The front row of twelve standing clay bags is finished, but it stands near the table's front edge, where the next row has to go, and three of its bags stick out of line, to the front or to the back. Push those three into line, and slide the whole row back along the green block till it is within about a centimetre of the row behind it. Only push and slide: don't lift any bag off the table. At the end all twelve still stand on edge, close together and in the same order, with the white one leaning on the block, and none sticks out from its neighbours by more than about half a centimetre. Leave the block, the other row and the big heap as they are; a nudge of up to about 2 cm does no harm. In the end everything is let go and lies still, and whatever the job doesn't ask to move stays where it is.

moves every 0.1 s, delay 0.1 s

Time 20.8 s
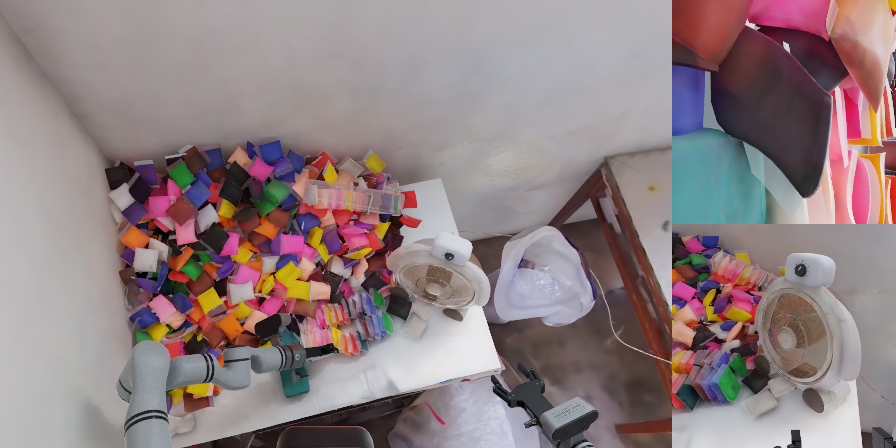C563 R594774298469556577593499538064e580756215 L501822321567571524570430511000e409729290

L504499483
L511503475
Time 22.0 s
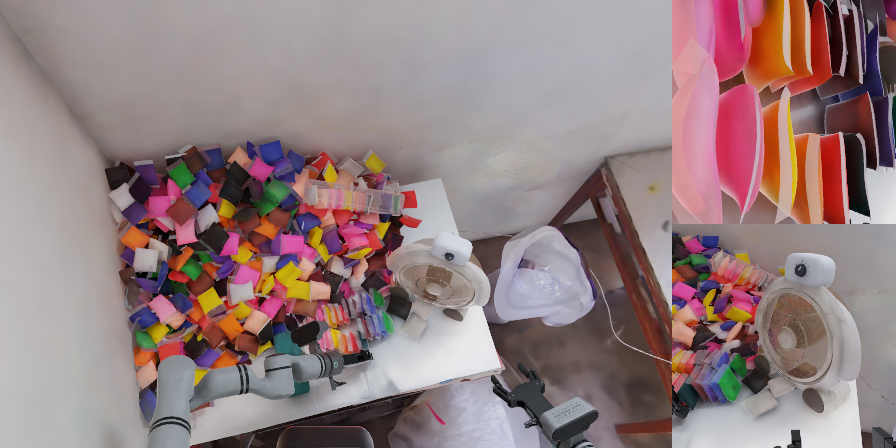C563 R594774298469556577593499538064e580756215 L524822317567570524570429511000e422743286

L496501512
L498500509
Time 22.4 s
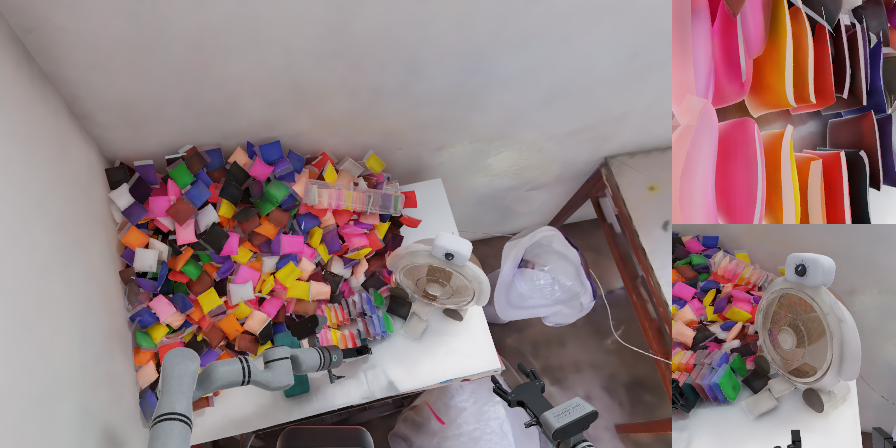C563 R594774298469556577593499538064e580756215 L523822321567570523570429511000e423739289

L497500509e500498501
L498501505e498503498
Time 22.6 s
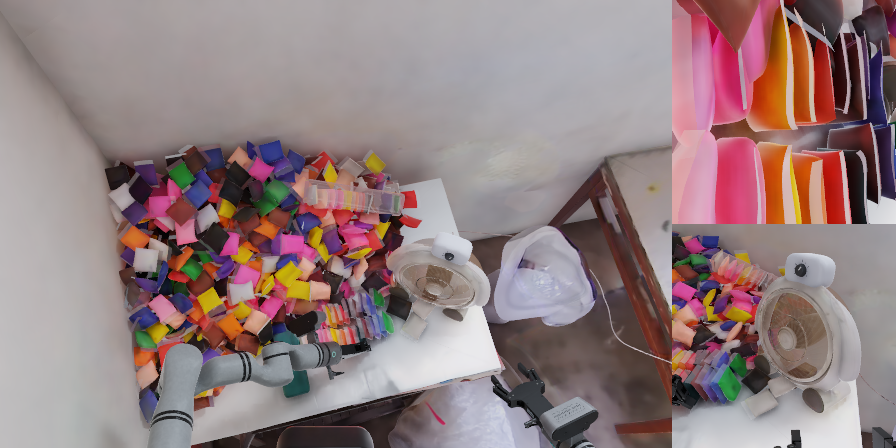C563 R594774298469556577593499538064e580756215 L523822323567570524570429510000e424737290

L497502503
L497502504
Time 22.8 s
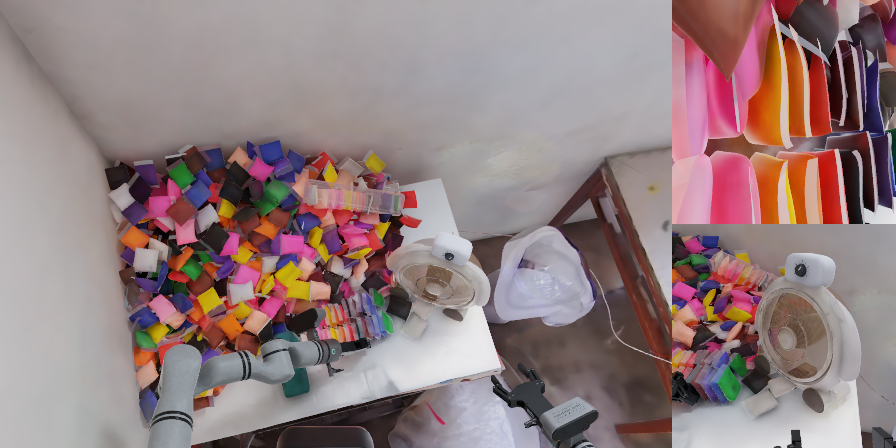C563 R594774298469556577593499538064e580756215 L523822324567570524570429511000e424737290

L498500506
L498501505
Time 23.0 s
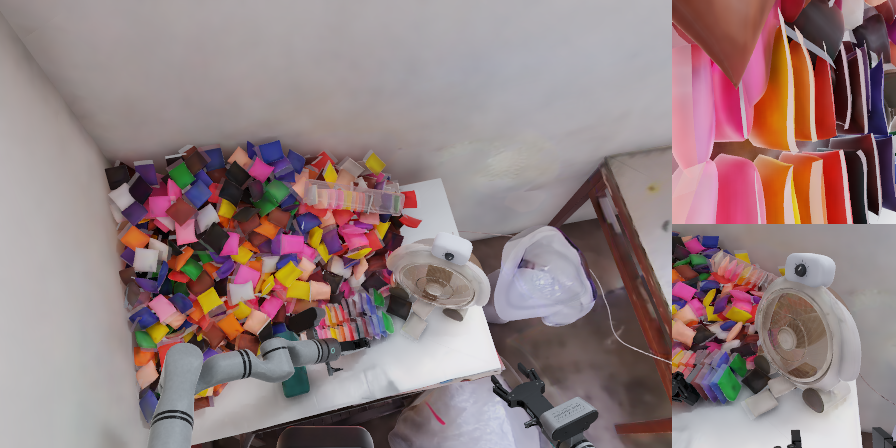C563 R594774298469556577593499538064e580756215 L522822325567570523570429511000e425736291

L498501504e497506496
L497501503e496507496
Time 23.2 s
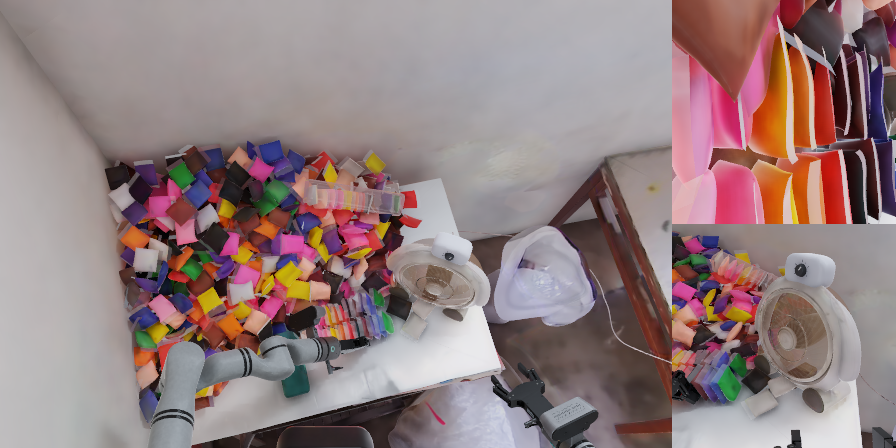C563 R594774298469556577593499538064e580756215 L522822326567570524570429510000e425736291

L497503498
L498503498
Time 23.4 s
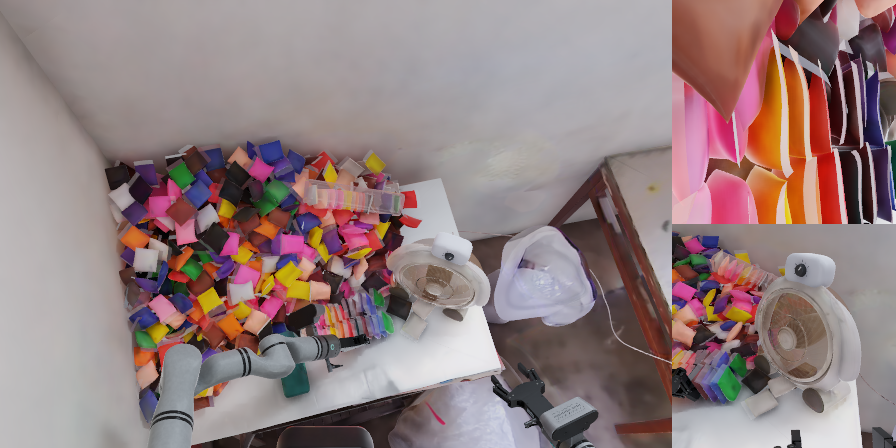C563 R594774298469556577593499538064e580756215 L522821327567570524570429511000e424737290

L498503498
L498503498
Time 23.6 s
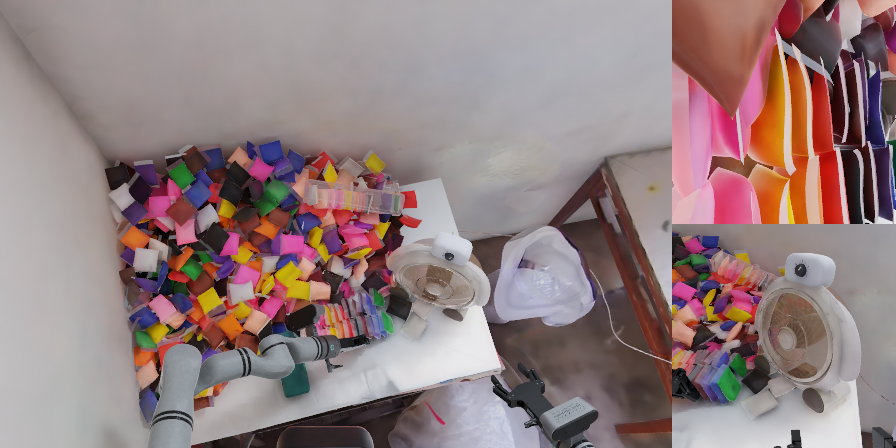C563 R594774298469556577593499538064e580756215 L522821327567570524570429511000e424737290

L498502499
L499501499
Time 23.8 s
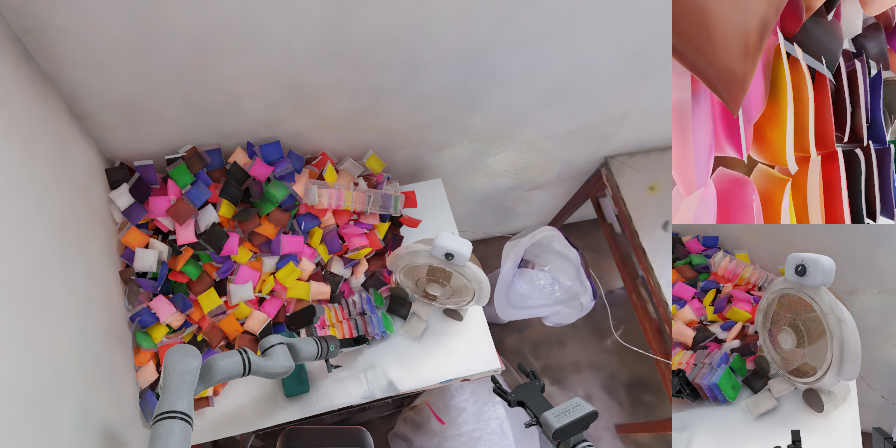C563 R594774298469556577593499538064e580756215 L522822327567570524570429511000e424737290

hold
hold
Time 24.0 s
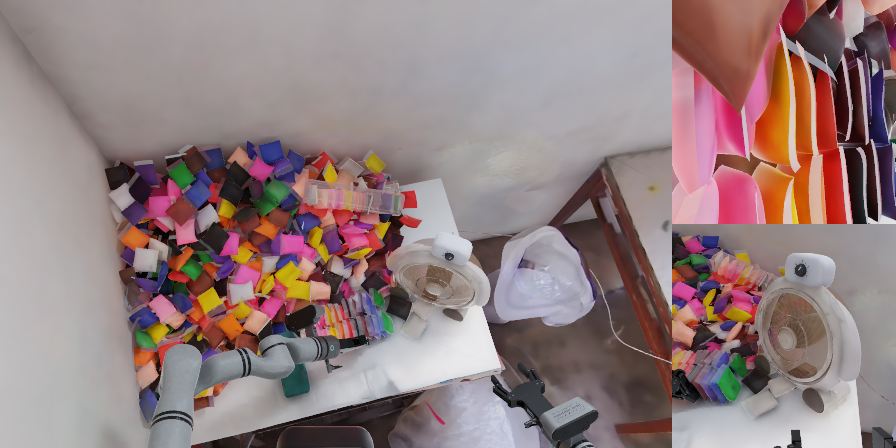C563 R594774298469556577593499538064e580756215 L522822326567570524570429511000e424737290

hold
L501500495
L502500489
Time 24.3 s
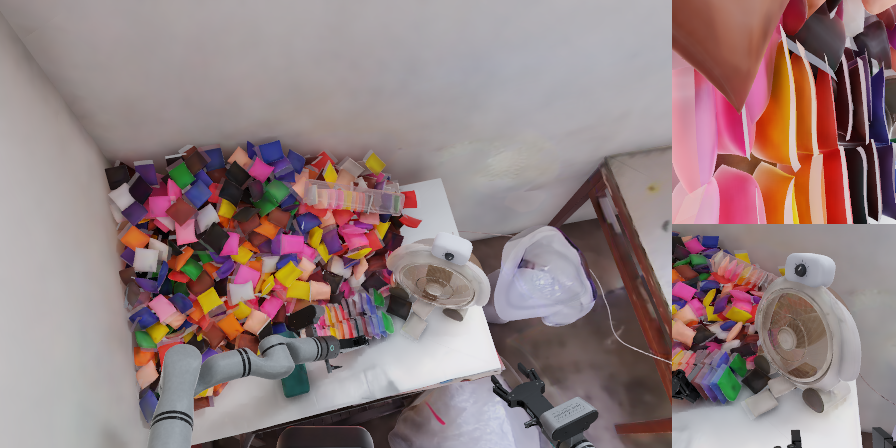C563 R594774298469556577593499538064e580756215 L522822326567570524570430511000e424737290

L514500487
L525500488500499499500
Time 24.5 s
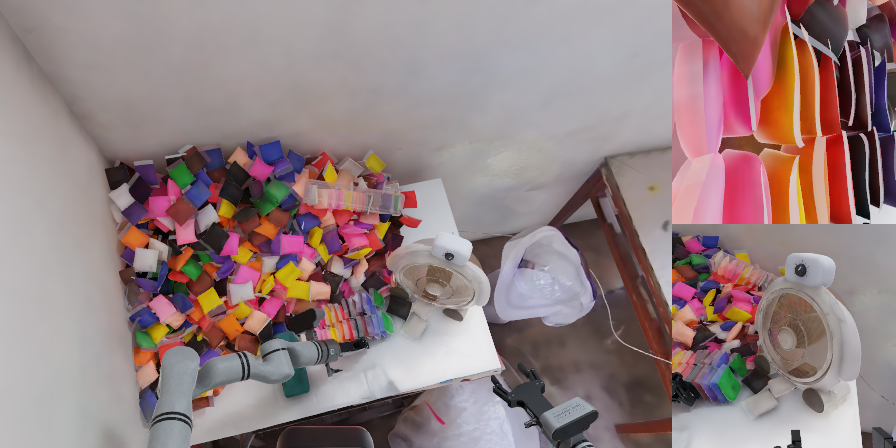C563 R594774298469556577593499538064e580756215 L522822324566571524570430512000e424739289

L530499494
L528500501
